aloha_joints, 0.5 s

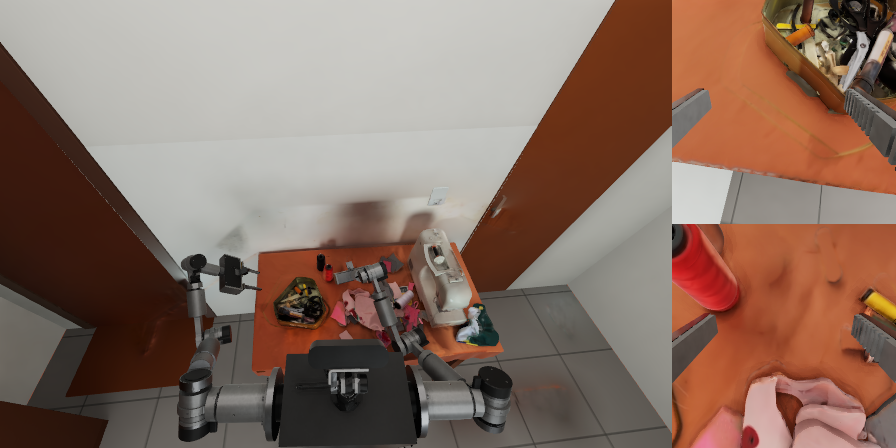R joints 145 -114 -99 -62 -11 87 6, 559 -45 122, 53 11 -84, 25 -97 2, 80. L joints -127 -74 83 -84 -56 111 64, 509 364 152, 17 -66 -73, -97 -25 0, 79. Camera -113 31 1274, 65 -2 -76, -1 -100 1
[-2.220, -1.298, 1.443, -1.457, -0.973, 1.932, 1.118, 0.86, 2.533, -1.984, -1.734, -1.078, -0.197, 1.527, 0.104, 0.87]

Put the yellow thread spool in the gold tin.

[-2.220, -1.298, 1.443, -1.457, -0.973, 1.932, 1.118, 0.86, 2.571, -1.965, -1.633, -1.131, -0.434, 1.605, 0.358, 0.87]
